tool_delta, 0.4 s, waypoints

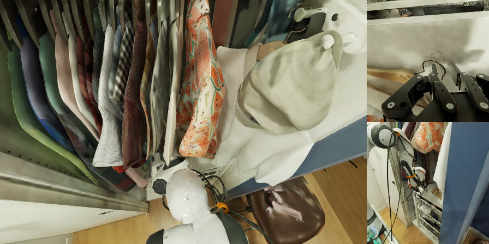R -70 1009 266, 5 87 49, -99 12 -11, 30. Camera 1036, 0 88 48, 100 -1 0

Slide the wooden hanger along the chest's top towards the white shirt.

R496503501500498502471
